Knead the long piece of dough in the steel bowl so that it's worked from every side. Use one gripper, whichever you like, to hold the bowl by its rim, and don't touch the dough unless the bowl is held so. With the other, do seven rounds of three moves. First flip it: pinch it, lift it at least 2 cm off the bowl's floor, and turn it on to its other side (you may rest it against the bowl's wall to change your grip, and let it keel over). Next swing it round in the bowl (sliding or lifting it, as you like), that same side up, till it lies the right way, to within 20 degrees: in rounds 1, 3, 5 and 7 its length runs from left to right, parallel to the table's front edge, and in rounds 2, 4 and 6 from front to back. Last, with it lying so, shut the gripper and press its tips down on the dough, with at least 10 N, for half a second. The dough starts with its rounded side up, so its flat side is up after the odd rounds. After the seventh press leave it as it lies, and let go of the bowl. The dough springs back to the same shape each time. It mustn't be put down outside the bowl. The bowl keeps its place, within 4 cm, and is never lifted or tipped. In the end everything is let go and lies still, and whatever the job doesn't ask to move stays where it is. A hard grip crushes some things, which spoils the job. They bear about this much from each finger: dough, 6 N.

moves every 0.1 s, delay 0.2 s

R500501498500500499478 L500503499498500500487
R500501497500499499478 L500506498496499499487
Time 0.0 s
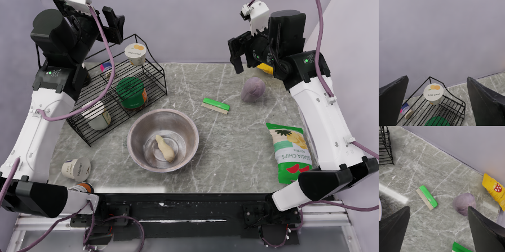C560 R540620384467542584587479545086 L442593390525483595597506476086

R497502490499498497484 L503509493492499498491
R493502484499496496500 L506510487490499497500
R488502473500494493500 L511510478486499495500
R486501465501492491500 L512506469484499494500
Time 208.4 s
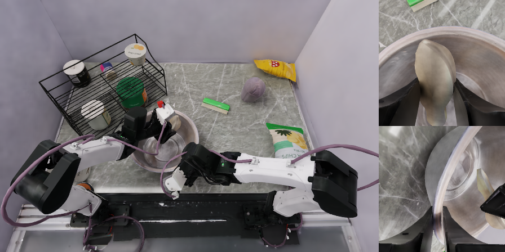C560 R494697322440576524447440560015 L484692358572535559563501423044

L505464515517484481500
L503473512513486484500
L503478509511488487500
L503479507509491489500
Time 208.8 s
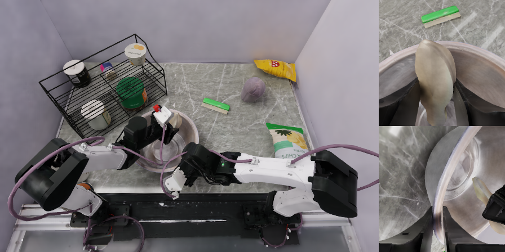C560 R494697322440576524447440560015 L486690359567522570572500431044

L503481505508493490500
L503479505508495491500
L503477505508495491500
L503475505508496492500
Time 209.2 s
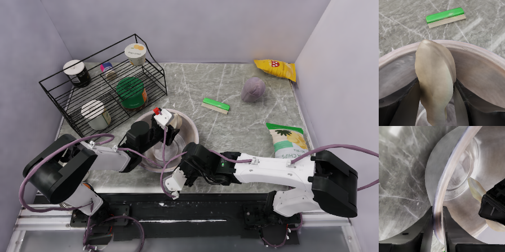C560 R494697322440576524447440560015 L486692360564521574575500434044

L503474505508496492500
L503475504507497492500
L504475504507497492500
L503476504507498492500
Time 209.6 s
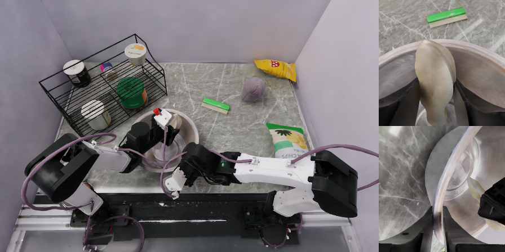C560 R494697322440576524447440560015 L486692360564520575576499435044

L503478503507498493500
L502481503506499494500
L501485503505499496500
L502492502504500497500
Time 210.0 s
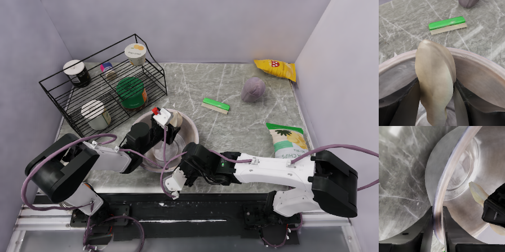C560 R494697322440576524447440560015 L487688361563513577577498437044

L502497503503500498500
L503505503503500499500
L504514504
L504522504
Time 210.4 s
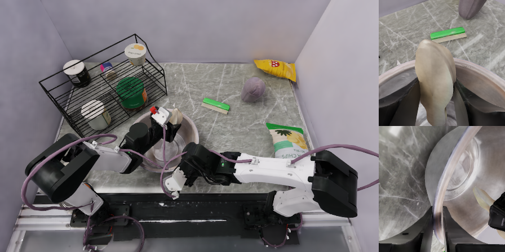C560 R494697322440576524447440560015 L487685362563507578578498437044

L503522504
L503516503
L502512502500501501500
L502510502
